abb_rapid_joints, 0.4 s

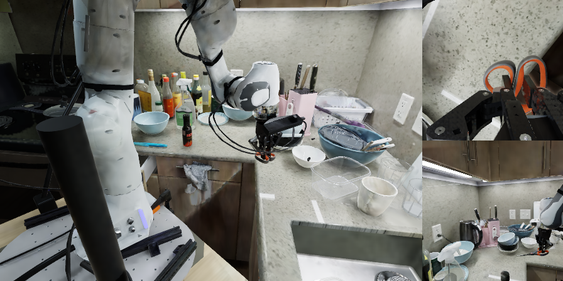R joints -33 10 15 -141 -9 159 -77, 489 -162 83, 12 -7 -99, -91 38 -14, 19. Camera -192 -524 544, 64 61 -47, 69 -72 0
MoveAbsJ [-33.3,9.9,14.7,-141.2,-8.8,158.9,-76.9], vmax, fine, tool0;
g_MoveTo 19.3;

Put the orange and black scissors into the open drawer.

MoveAbsJ [-32.6,5.2,14.5,-144.3,-10.0,157.9,-74.6], vmax, fine, tool0;
g_MoveTo 0.0;
